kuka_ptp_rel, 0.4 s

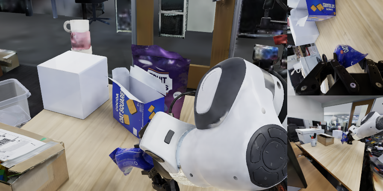R joints -4 -4 33 -153 -82 129 57, 449 74 116, 58 -58 -58, -38 44 -81, 51. Camera 318 580 532, 22 -86 -46, -97 -25 0

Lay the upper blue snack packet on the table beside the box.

PTP_REL {A1 0.05, A2 1.02, A3 0.24, A4 0.35, A5 -0.10, A6 -0.75, A7 0.41}
GRIP(49.9)
